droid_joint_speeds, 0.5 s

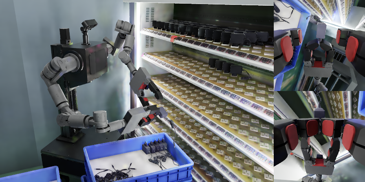R joints 132 -73 87 57 95 -73 -139, 601 -182 384, 42 90 -12, -50 12 -86, 2. L joints -56 115 -152 105 -49 -40 -57, 565 -106 411, 67 -57 -48, 50 -13 85, 106. Camera 986 -1615 1076, -32 88 -34, 94 34 0

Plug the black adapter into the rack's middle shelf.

[0.00, 0.00, 0.00, 0.00, 0.00, 0.00, 0.00, 1.00, 0.14, -0.09, 0.02, -0.05, 0.09, 0.02, 0.13, 0.00]
